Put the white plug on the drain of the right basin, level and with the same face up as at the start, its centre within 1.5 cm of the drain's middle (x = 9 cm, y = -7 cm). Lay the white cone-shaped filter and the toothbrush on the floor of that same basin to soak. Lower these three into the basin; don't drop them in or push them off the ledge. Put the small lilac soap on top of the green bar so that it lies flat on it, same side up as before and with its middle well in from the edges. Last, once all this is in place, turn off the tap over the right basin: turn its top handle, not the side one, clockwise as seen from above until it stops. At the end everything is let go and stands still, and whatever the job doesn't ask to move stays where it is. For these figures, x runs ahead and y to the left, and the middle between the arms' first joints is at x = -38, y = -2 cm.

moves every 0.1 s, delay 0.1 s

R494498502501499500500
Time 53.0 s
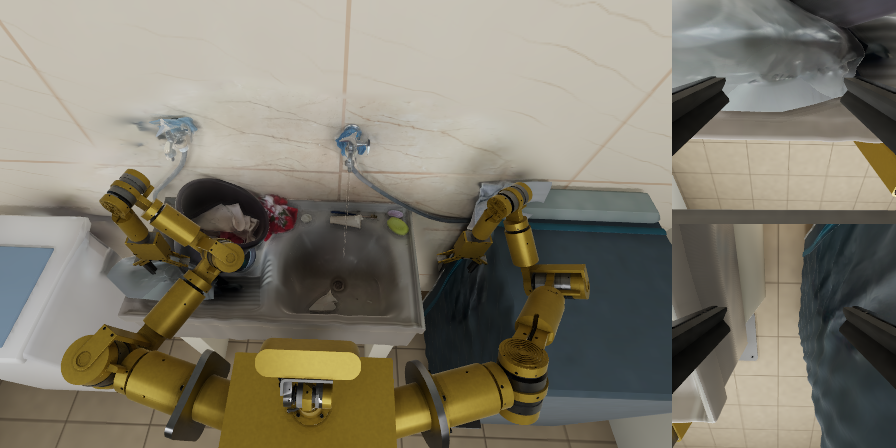C557 R610784382499600498600501499091e648731349 L373770371499600499600501498092e423717364

R489498504501499500500
R474494510503497501500 L500502499
R462490514505495502500e484487512
R448486519507493503500e477483515
R443483523509492502500
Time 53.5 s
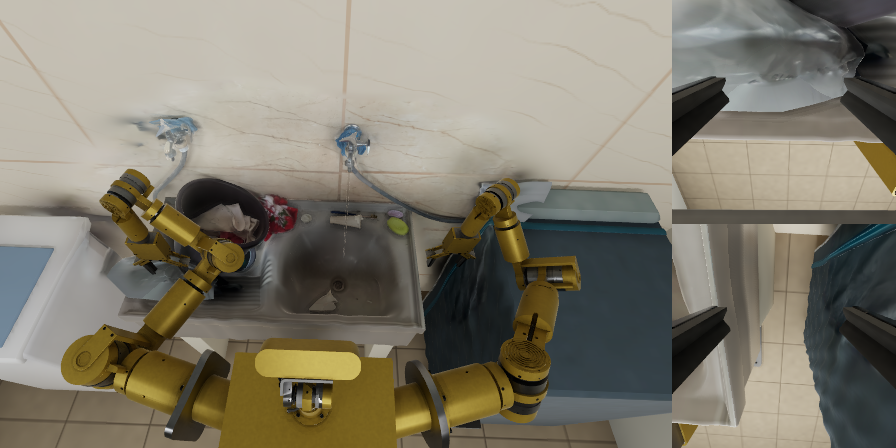C557 R595780388496600505600504505091e640728354 L374770371499600499600501498092e423717364

R435483524509491503500
R433485523509491504500
R433488523510491504500e463490511
R433492522510491503500e464492508
R434496521510490503494
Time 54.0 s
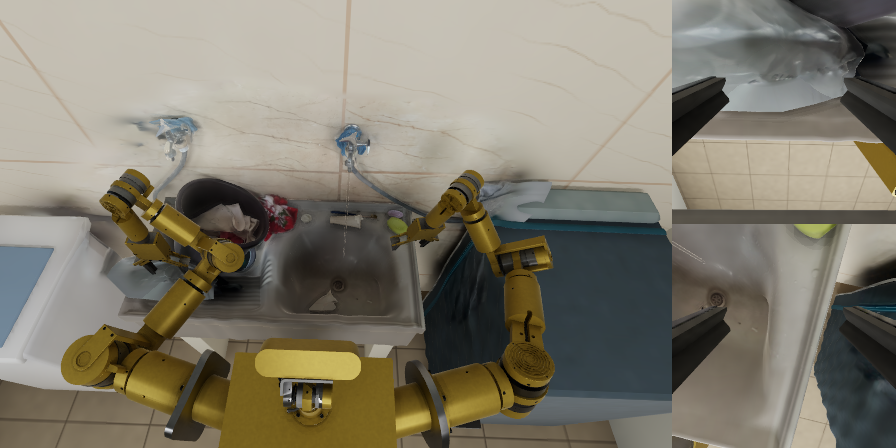C557 R562772402488597522597507521091e621724361 L374770371499600499600501498092e423717364

R432498520511489504494
R433502520511490504490
R434505519510490503494
R434508518510489503491
R433510518511489504494
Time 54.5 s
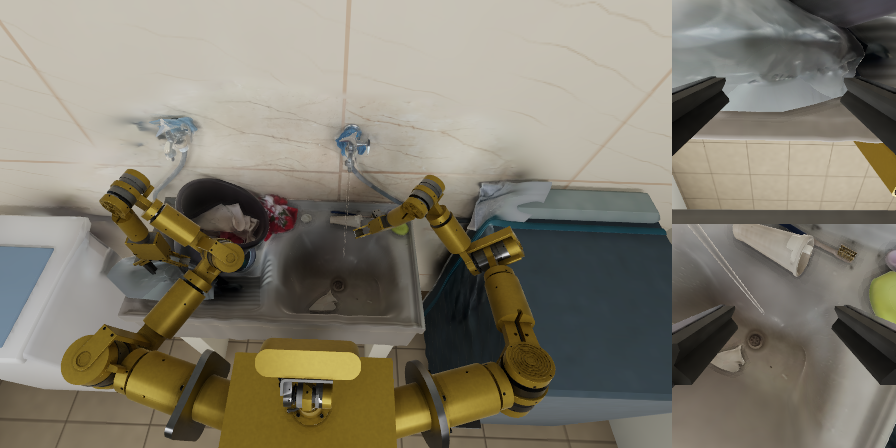C557 R527771416476589539591506541079e603725362 L374770371499600499600501498092e423717364

R433512517511490504490
R434512516511489504493
R435512516511489503491
R438513517510490503494
R450518517506493502494
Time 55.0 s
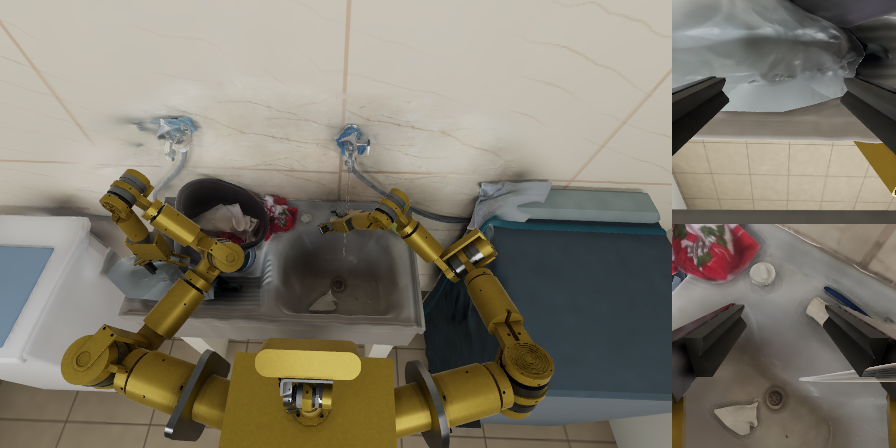C557 R493774428461576552581501559065e589730359 L374770371499600499600501498092e423717364

R465522518504496501500
R480520514
R492517510
R498510505
R501505501
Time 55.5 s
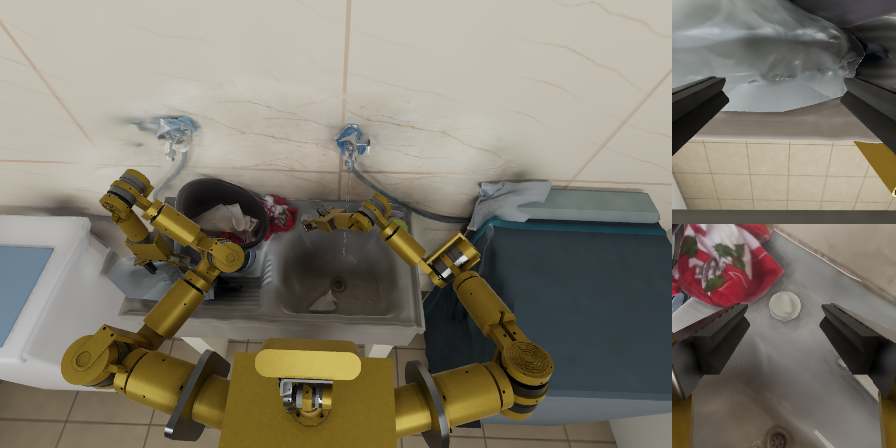C557 R483782435459574553579499562063e581732357 L374770371499600499600501498092e423717364

R502503500
R502504500
R502503501
R502503501
R501502500
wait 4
R497506504
R494512508
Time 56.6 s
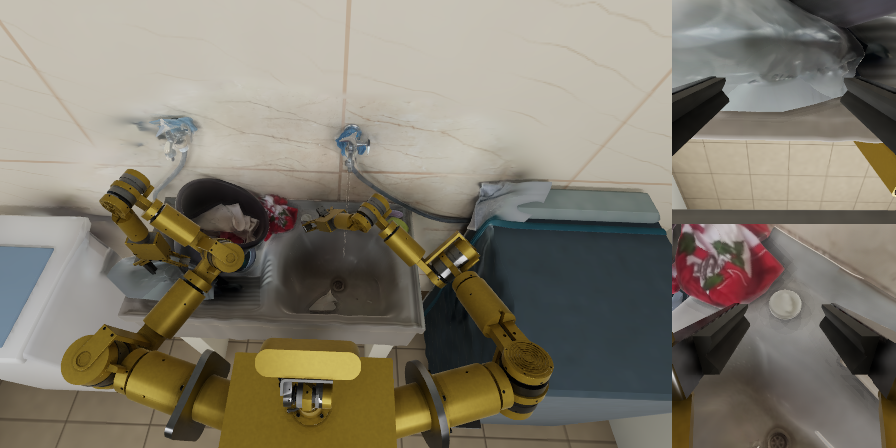C557 R482784437459574553579499562063e578732356 L374770371499600499600501498092e423717364

R490519511
R487523514
R488521511
R490515507
R494508503
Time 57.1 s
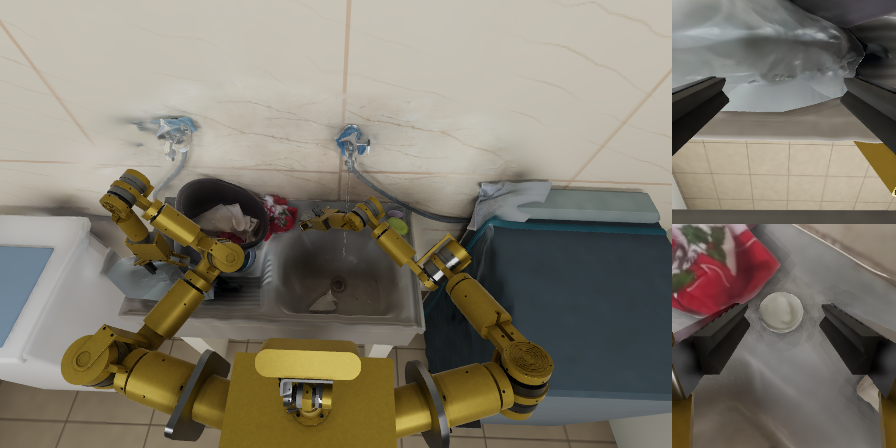C557 R478793442459574553579499562063e573732354 L374770371499600499600501498092e423717364

R497503501
R499501501500500501460
R499500500500500501460
R499500500500500500460
R501500500499500500465
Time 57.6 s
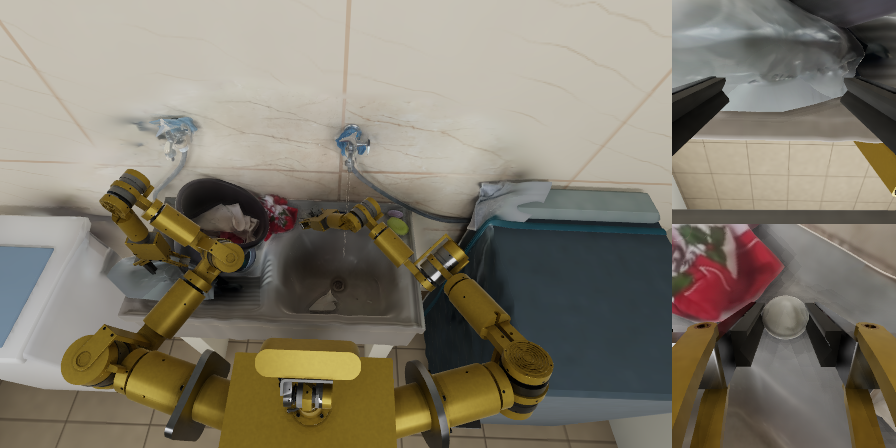C557 R477793443458574553579500562036e572731353 L374770371499600499600501498092e423717364

R500499500500500500465
R501500500500500500465
hold
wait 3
R499494499
R500488498
